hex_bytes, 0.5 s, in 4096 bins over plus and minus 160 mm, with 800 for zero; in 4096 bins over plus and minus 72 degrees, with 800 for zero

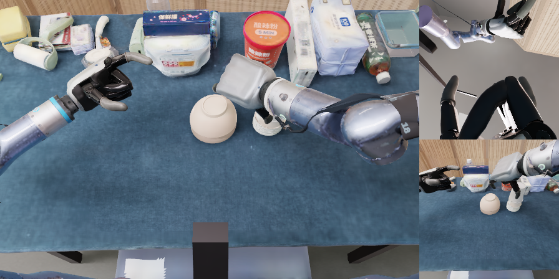R 72 559 398, 0 100 -1, -76 0 65, 98, tips -34 63 141, -32 155 135, -35 79 81, -47 80 67, -56 85 47. L -141 487 393, 79 -55 -28, 33 0 95, 97, tips 30 66 137, 38 156 134, 33 87 75, 49 84 63, 61 85 46. Camera 701, -1 87 49, 100 1 0

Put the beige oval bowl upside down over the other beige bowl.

7E46E87867FF7FD7FF003800800800800800800800800800800800800800800800800800800800800800057800800800800800800800800800800800800800800800
